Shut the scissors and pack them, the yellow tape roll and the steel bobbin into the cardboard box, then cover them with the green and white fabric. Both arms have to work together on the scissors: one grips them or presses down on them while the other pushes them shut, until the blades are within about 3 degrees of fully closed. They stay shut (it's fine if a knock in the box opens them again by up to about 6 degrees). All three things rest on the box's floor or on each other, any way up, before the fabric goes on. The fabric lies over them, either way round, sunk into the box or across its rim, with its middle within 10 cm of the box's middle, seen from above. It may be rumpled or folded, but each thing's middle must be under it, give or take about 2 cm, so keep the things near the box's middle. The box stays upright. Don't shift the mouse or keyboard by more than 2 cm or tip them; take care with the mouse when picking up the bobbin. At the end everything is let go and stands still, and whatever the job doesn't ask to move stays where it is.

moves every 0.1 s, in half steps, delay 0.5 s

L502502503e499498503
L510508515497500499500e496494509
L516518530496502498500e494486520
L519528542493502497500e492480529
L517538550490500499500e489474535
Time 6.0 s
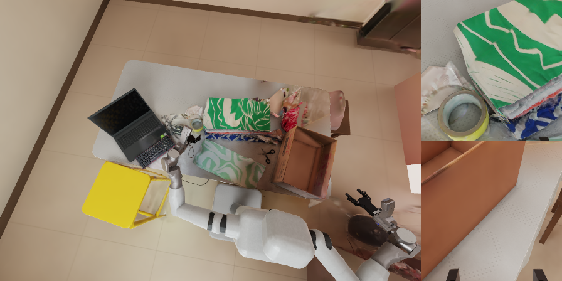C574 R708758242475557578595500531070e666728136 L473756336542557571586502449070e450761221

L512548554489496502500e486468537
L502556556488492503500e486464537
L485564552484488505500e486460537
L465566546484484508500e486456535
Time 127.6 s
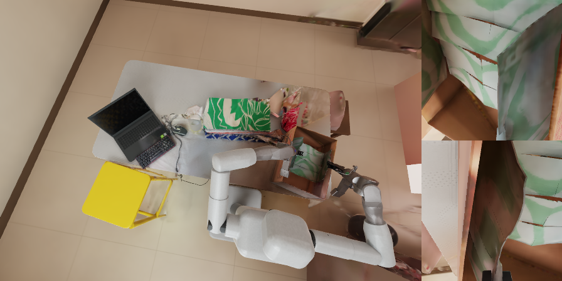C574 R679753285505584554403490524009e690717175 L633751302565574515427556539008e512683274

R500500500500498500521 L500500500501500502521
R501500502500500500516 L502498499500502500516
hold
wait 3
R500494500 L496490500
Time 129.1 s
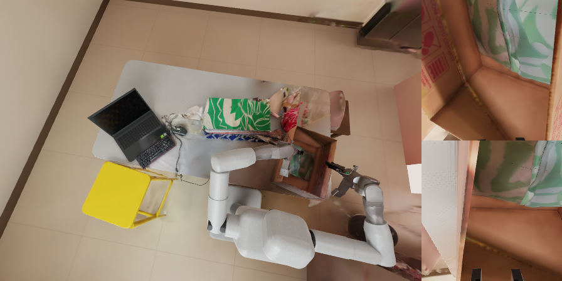C574 R678751285504584554403490524028e690716176 L631746302565575515427556540027e510682273

R499478503 L487472506
R499478503 L488470507
R498476504 L488468507
R498476504 L488470507
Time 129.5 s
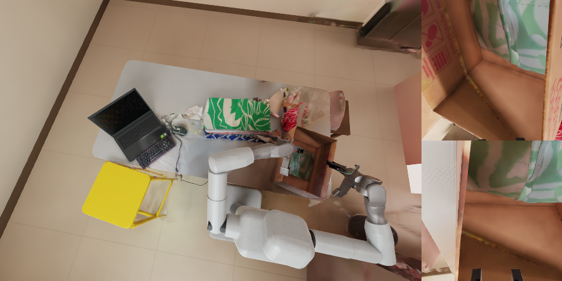C574 R678748285504584553403490523028e690716177 L628740303565575515427555540027e507680272

R498478504 L488470507
R499486503 L493482504
R501492502 L497492502
R501494502
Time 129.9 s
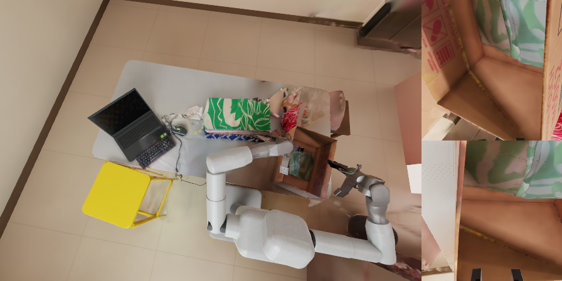C574 R678745286504584553403490524028e691715178 L626736304565575514427555540027e505679272

R501494502
R501494502
R500494500
hold
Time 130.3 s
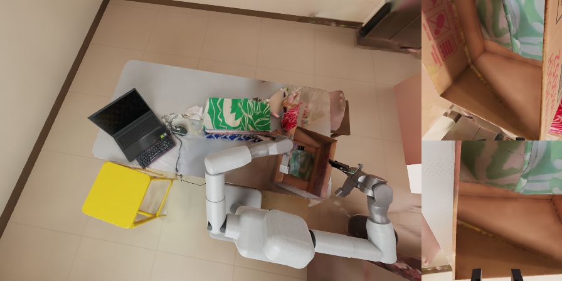C574 R677743286504584554403490523028e691715179 L625732305565575515427556540027e504678271

hold
hold
hold
hold
hold
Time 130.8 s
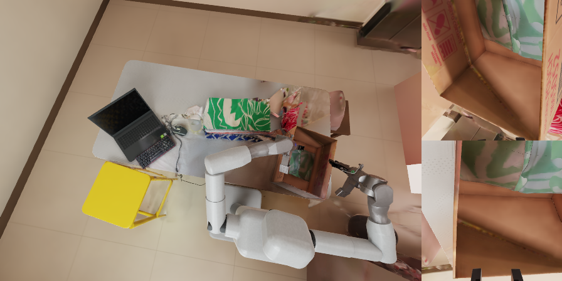C574 R677742286504584554403490523028e691715179 L625732305565575515427556540027e504678271

hold
hold
hold
hold
